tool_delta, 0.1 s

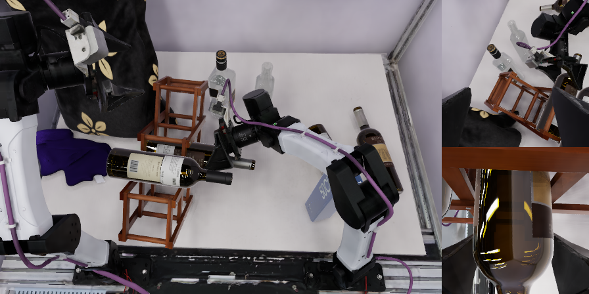R -49 839 387, -93 33 -18, 8 66 75, 74. L -178 512 428, 89 24 38, 30 31 -90, 84. Camera 981, -2 89 45, 100 2 0

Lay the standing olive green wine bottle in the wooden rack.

R513503513496499499459 L500500500
